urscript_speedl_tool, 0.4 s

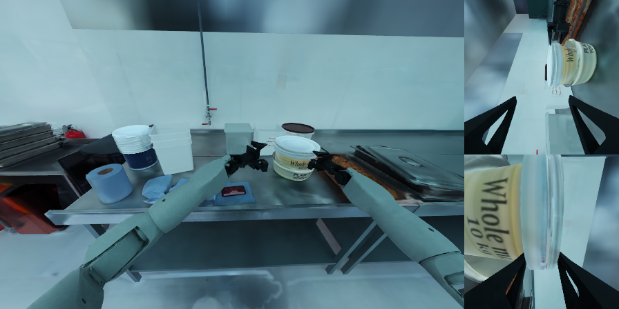R 501 387 692, -21 0 98, 0 -100 0, 51. L 164 312 584, 83 1 55, -1 100 0, 88. Base. Camera 583, 0 48 87, 100 -1 0

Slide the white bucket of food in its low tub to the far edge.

speedl(in_tool([-0.036, -0.009, 0.003, 0.00, -0.02, 0.00]), a=5) # right
rq_move(229) # right
speedl(in_tool([0.003, 0.000, 0.002, 0.00, 0.01, 0.00]), a=5) # left
rq_move(0) # left
set_base([0.000, 0.000, -0.007])
